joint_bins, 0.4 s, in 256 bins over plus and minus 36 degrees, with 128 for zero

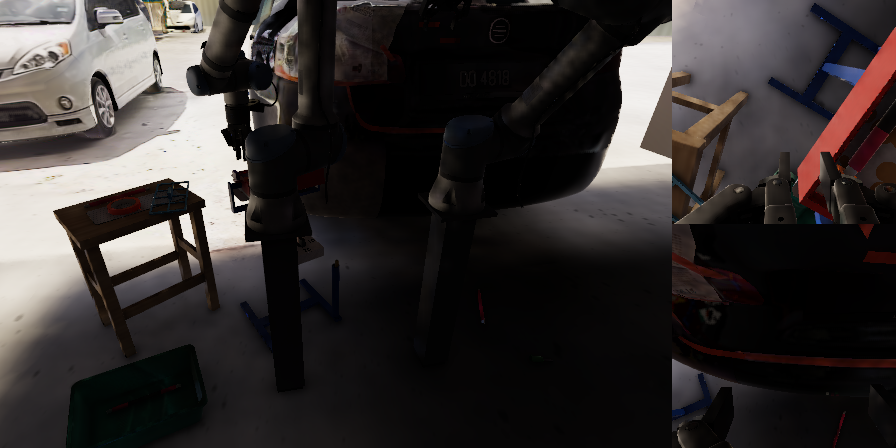R joints -72 -55 -112 -76 81 15, 381 -311 1031, 49 -1 -87, -1 -100 1, 88. L joints -58 -87 -138 -45 91 68, 369 333 662, -1 2 -100, -59 -81 -1, 22. Camera -888 276 1096, 85 -18 -49, -20 -98 0

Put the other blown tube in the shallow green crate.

128 128 128 128 128 128 255 83 133 117 133 124 167 64
